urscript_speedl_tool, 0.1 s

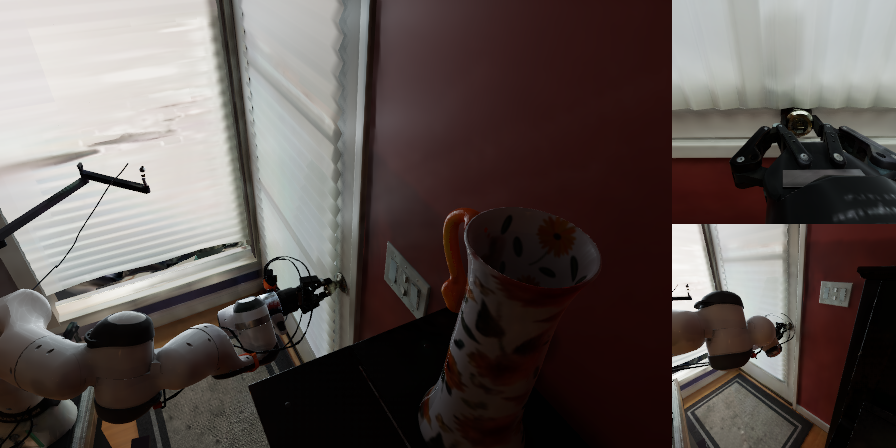R -17 1027 1029, 89 3 46, 3 -100 0, 50. Camera 1178, 0 60 80, 100 -1 0

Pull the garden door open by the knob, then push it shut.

speedl(in_tool([0.000, 0.000, 0.019, 0.00, 0.06, 0.00]), a=5)
rq_move(228)
